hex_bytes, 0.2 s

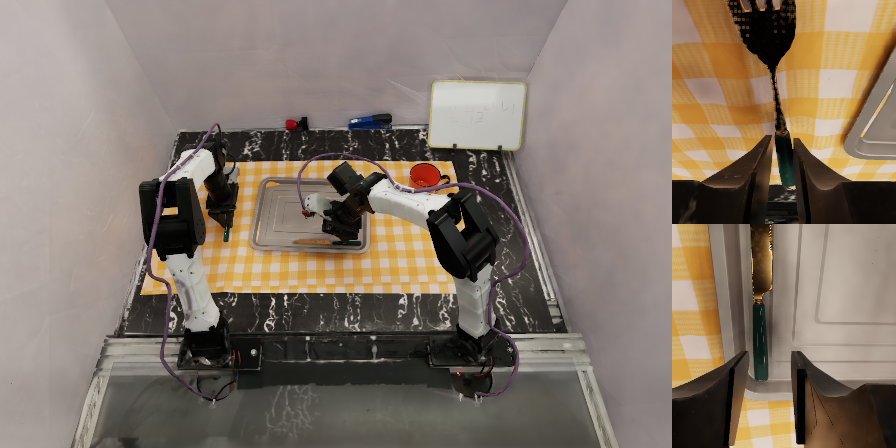R 2 896 503, -44 90 6, 3 -5 100, 34. L -328 907 547, 0 100 0, 100 0 0, 13. Camera 952, -2 86 51, 100 2 0

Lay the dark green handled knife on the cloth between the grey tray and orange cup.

7FE7FE7FE7FD7F38049FA805802802800800800FFF
